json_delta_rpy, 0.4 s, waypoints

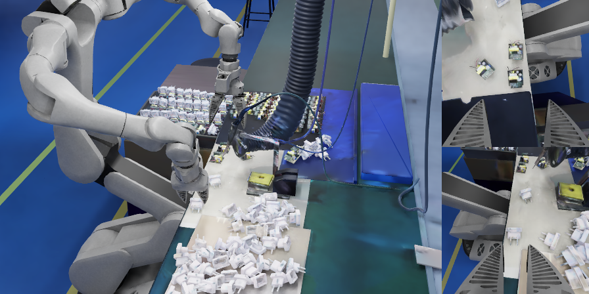R 444 -238 68, -4 51 -86, 100 9 1, 47. L 449 249 85, -1 -9 -100, -99 11 0, 117. Camera 820 -1704 1066, -17 86 -48, 98 20 0

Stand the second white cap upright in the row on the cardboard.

{"right": {"position": {"x": -2.6, "y": 2.3, "z": -10.4}, "rotation": {"roll": 9.0, "pitch": 1.1, "yaw": 0.4}}, "left": {"position": {"x": 3.8, "y": 13.0, "z": 15.3}, "rotation": {"roll": 0.1, "pitch": -0.6, "yaw": -0.3}, "grip": 1.00}}
